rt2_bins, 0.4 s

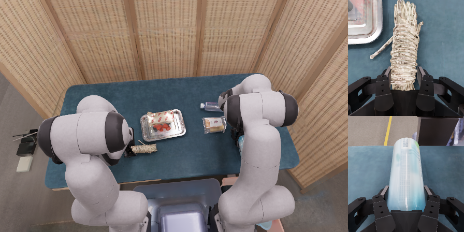R 374 -359 30, -70 -4 -71, -6 100 0, 54. L 353 253 26, 4 -34 -94, -99 -13 0, 41. Camera -139 25 1130, 54 0 -84, -2 -100 -1

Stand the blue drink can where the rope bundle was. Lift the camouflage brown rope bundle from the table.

0 127 181 154 159 101 157 214 128 183 190 129 128 125 253
